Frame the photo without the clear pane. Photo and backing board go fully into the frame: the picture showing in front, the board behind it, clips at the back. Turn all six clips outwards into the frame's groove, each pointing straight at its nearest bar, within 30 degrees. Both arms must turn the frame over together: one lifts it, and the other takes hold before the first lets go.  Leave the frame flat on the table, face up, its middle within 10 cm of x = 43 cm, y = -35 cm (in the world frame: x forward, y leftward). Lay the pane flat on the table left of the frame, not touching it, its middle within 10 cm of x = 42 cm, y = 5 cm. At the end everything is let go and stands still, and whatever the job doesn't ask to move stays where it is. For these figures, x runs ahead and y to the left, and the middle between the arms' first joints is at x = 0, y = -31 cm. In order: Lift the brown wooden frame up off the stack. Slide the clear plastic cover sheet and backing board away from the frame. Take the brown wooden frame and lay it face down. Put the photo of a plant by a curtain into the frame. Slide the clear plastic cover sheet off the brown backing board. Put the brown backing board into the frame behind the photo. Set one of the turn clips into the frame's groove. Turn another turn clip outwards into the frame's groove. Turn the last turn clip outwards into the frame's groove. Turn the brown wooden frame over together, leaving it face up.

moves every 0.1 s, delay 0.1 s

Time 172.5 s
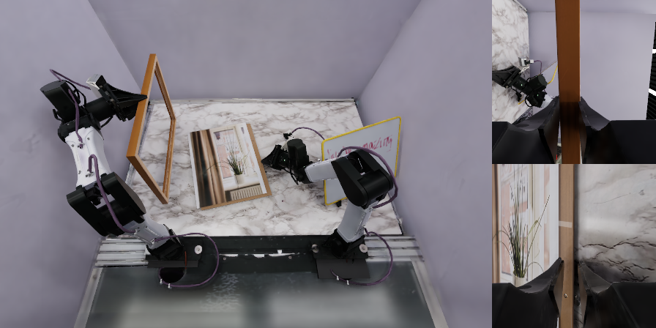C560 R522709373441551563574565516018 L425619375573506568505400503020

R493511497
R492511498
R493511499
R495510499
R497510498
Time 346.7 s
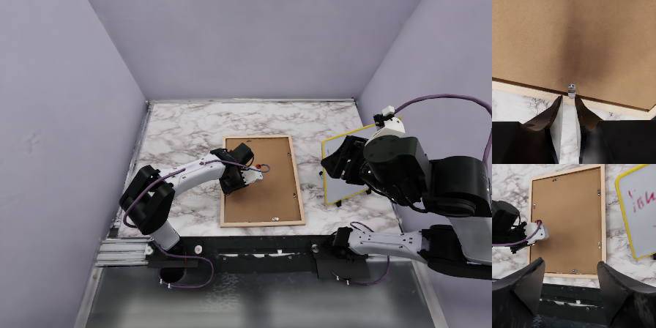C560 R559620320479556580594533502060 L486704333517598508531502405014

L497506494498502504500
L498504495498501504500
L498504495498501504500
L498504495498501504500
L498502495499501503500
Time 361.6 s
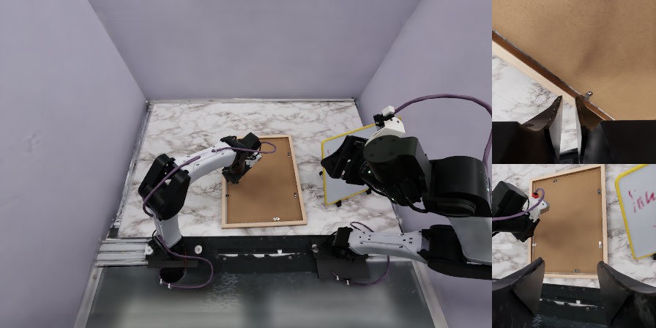C560 R559620320479556580594533502060 L487702344499599516577511437015

L492497530503469501500
L492497531503469501500
L491498530503469502500
L490499530502468502500
L490499529502468502500
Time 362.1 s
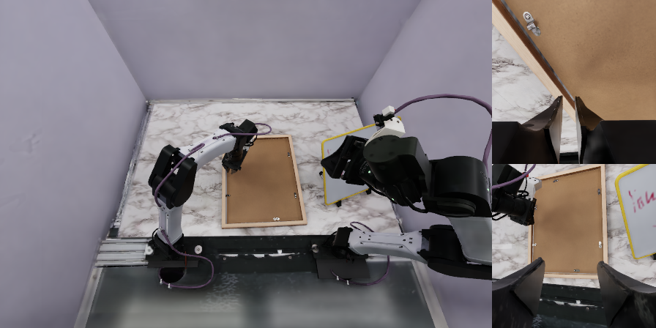C560 R559620320479556580594533502060 L486702358494598519594512467015

L490499529502468502500
L490498529502468502500
L490499518501476502500
L490500515501478503500
L490501512500480503500
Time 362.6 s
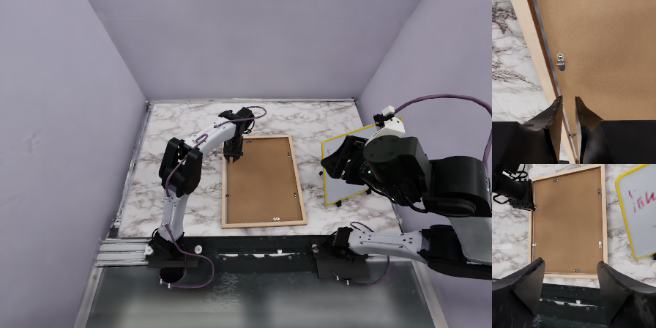C560 R559620320479556580594533502060 L486702369490597520599511495015

L492501515501480503500
L491501512501483503500
L489505504500487503500
L490507500500491503500
L492509500500494503500
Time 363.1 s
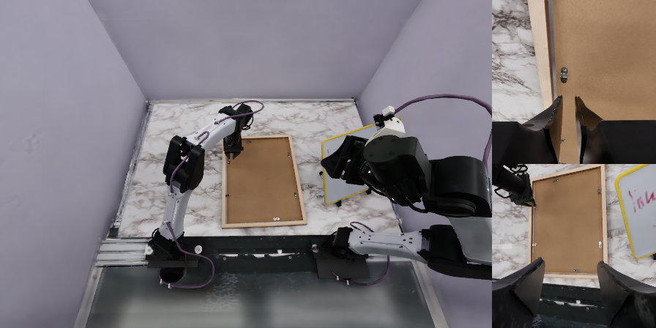C560 R559620320479556580594533502060 L485702373487597520599511511015

L492512500499495503500
L492515500499495503500
L491517500499495503500
L491515499499495503500
L491512499499495503500
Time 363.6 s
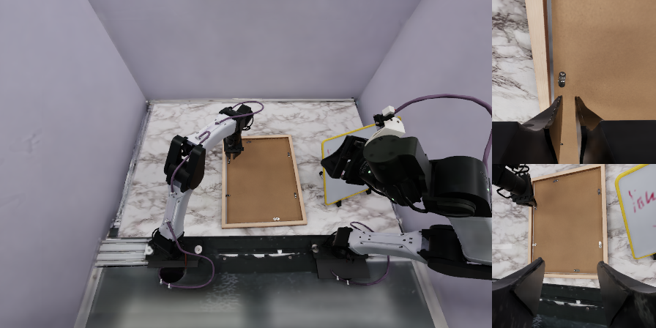C560 R559620320479556580594533502060 L486704374486597520599511513015

L491510498499496503500
L491509498499496503500
L491508498499496503500
L491508497499496503500
L491507497499496503500
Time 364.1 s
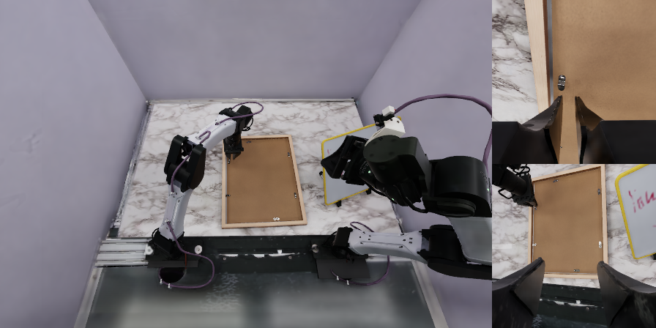C560 R559620320479556580594533502060 L485706374486597520598512514015

L494505498499498502500
L497502500
hold
hold
hold
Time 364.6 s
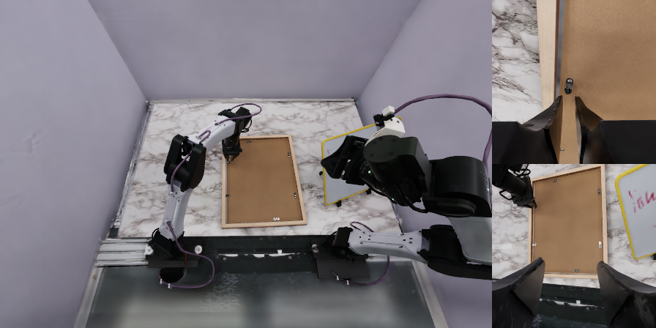C560 R559620320479556580594533502060 L483707374483597518598514516015

L500499503499505500500
L499500505499510501500
L498499508498514501500
L499497511499518500500
L501494511500515499500
L503492509501511498500
L505491508501507498500
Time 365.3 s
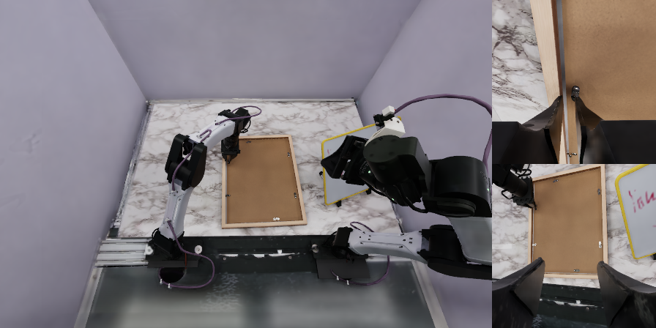C560 R559620320479556580594533502060 L481709375483597517598517504014

L506492507501505497500
L506492507501504497500
L505493505501504497500
L505494504501503498500
L504496501
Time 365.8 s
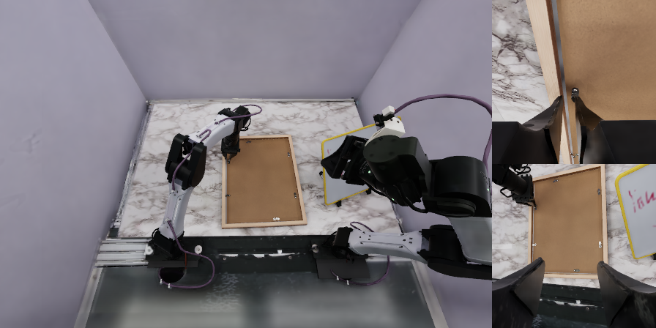C560 R559620320479556580594533502060 L482708376484597519599516500014

L504497500
L503498499
L502499498
L501500498
L500500498
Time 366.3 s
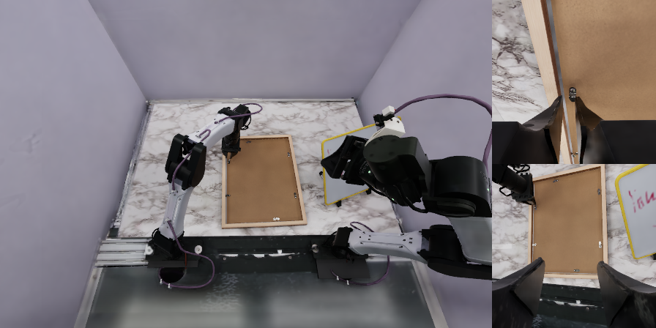C560 R559620320479556580594533502060 L482707377486597520599515499014

L500500498
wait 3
L500501499499500500500
L500501499499501500500
L501502498499502499500
L502503499499503499500
L501505499499503499500
L501507499
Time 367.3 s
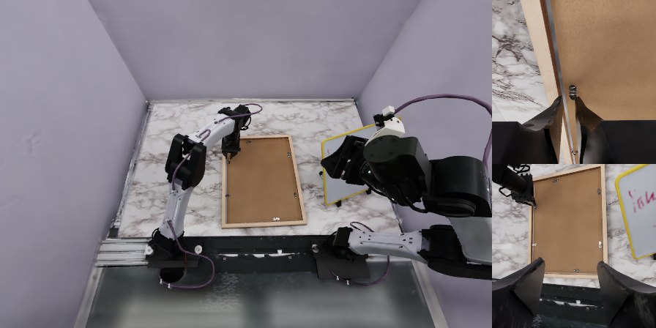C560 R559620320479556580594533502060 L483707376486597518599514498014

L500509500
L501511499
L500511499
L500511498
L499510498
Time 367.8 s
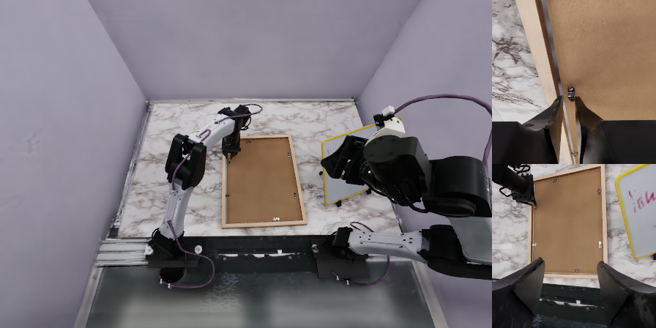C560 R559620320479556580594533502060 L483707377487597519599514497014

L499509498
L499509498
L499509497
L499508498
L499506499
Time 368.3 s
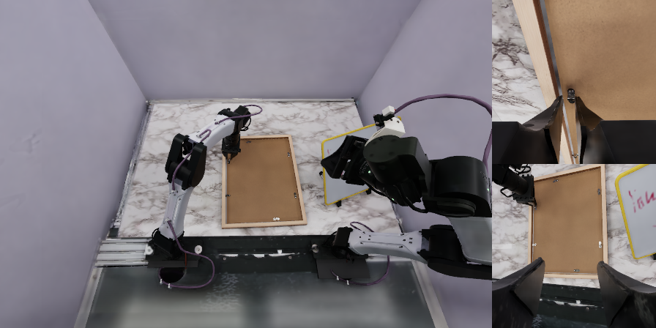C560 R559620320479556580594533502060 L483709376487597518599514497014

L500503500
hold
hold
hold
hold
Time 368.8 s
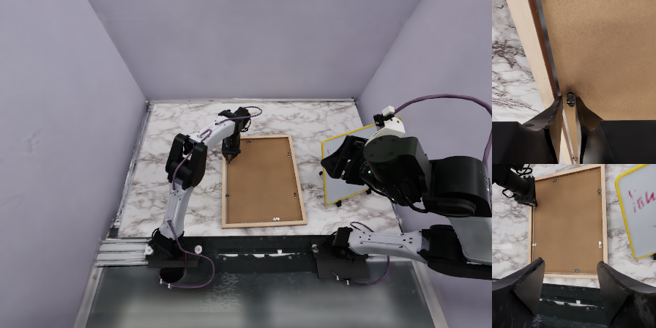C560 R559620320479556580594533502060 L483710376487597518599514496014

hold
L500501500
L500503500
L500504501501500501500
L500506501
L500504501
L499503502
L499502502
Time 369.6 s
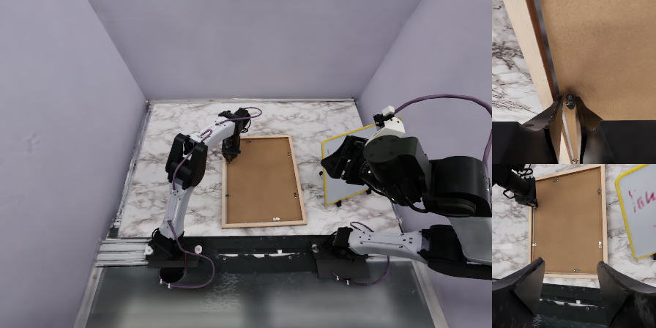C560 R559620320479556580594533502060 L483711376487597518599514496014

L499502502
L499502502
L499502501
L499502501
L499502501
L499502501
L499501501
L499501501
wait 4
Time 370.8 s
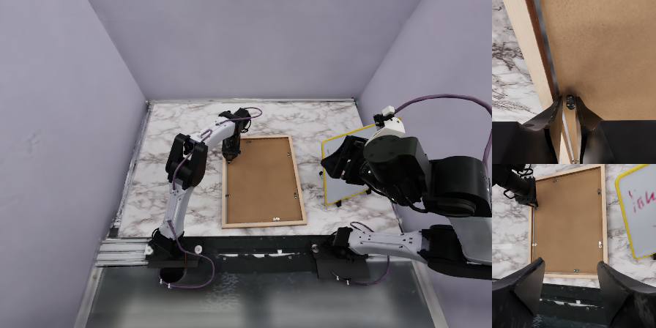C560 R559620320479556580594533502060 L483711376487597519599514496014

L499501501500500500485
L500501500500500500485
L499501499500500500492
L498501497
L498501497
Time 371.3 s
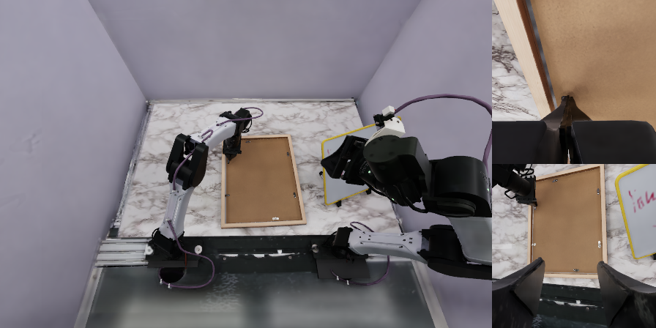C560 R559620320479556580594533502060 L483711377487597521599514496000

L498501497
L498501497
L498501497
L498500497
L498500497
L499501497495507501500
L499501497492515501500
L500501497489522502500
L500501497487526502500
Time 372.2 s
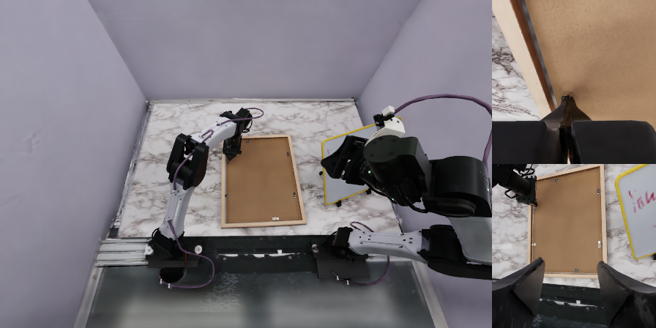C560 R559620320479556580594533502060 L484711377487597519598515487000

L500502497486527502500
L500501496486528502500
L500501496486528502500
L500501496487529502500
L499501496487529502500
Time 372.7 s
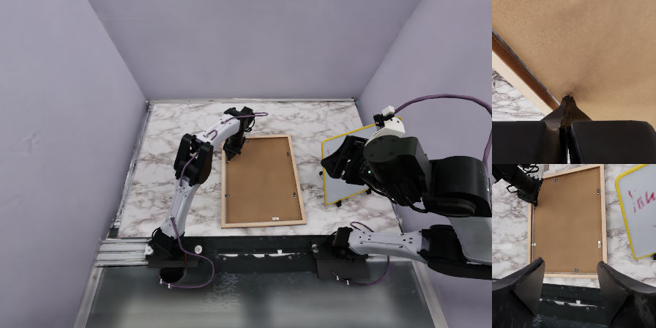C560 R559620320479556580594533502060 L484712377488599509589515456000

L499501496488530502500
L499500496489530502500
L499500497490530501500
L498500497491530500500
L498500497491531499500
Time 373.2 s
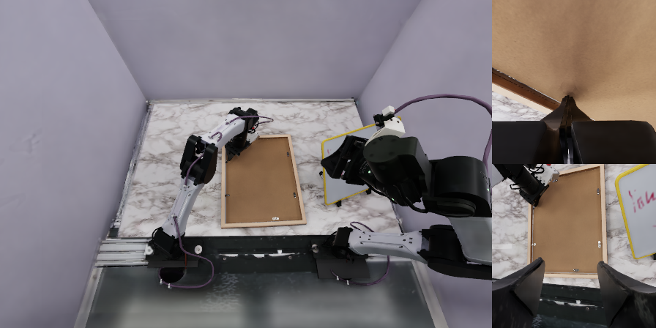C560 R559620320479556580594533502060 L485712376487599503571512430000

L498500498492531497500
L499500497493531495500
L500500496494531494500
L500500497495531493500
L500500498495530493500
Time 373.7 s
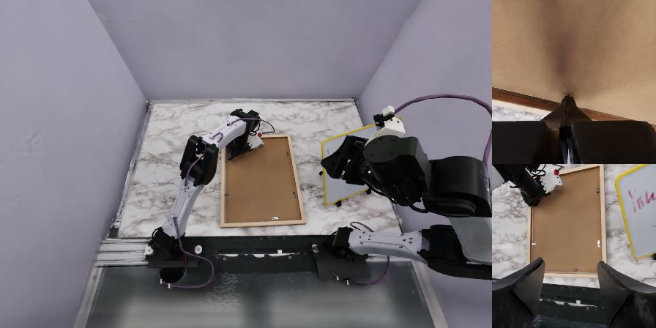C560 R559620320479556580594533502060 L485712375489599502542506410000

L500500498495530494500
L500500498495531494500
L500500499496531495500
L500501500497523495500
L500501501498515496500
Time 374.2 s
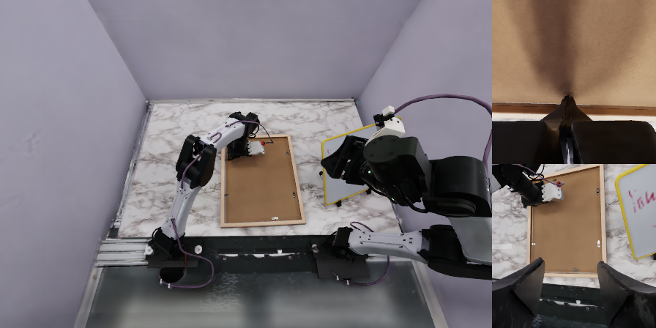C560 R559620320479556580594533502060 L485712374494600500509501400000

L500501501498508496500
L500501502498504496500
L500501502499502496500
L500501502499501497500
L500500502499501497500
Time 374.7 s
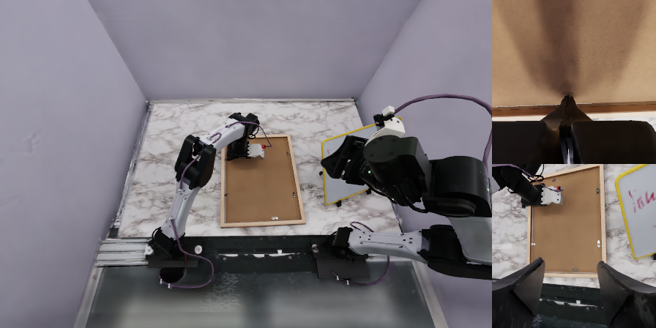C560 R559620320479556580594533502060 L484712374494600499501499400000

L500500502499501497500
L501501502499501496500
L501501502499501496500
L501501502499501496500
L500500502499501497500
L500501502499501497500
L500498502499501497500
L501496502499501496500
L501492502499501496519
L501488502499500496519
L501484502499500497517
L501480502499500496500
L502480502499500496500
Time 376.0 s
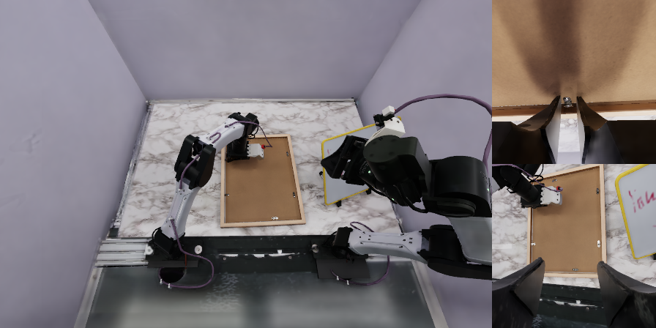C560 R559620320479556580594533502060 L484712375494600500500500400018

L503482501499500496500
L502484500499500497500
L502485499499500497500
L502485500499500497500
L502485500499500496500
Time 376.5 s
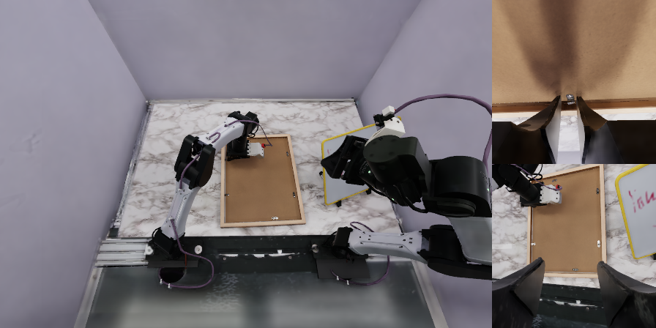C560 R559620320479556580594533502060 L484711375494600500500500400018

L502486500499500497500
L502490499499500497500
L503493497
L503496498
L503496499
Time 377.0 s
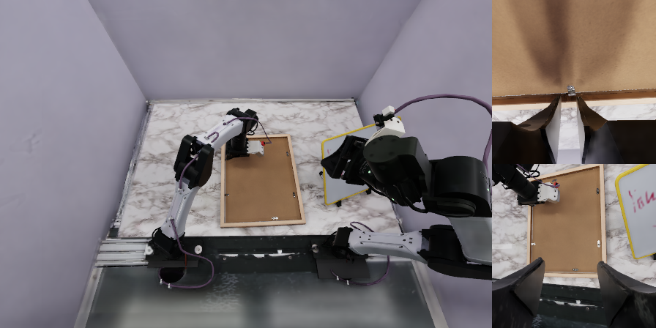C560 R559620320479556580594533502060 L484708375496600498500498400018

L502496500
L502496501
L501496501
L501496501
L501496501
L501496501
L500497501
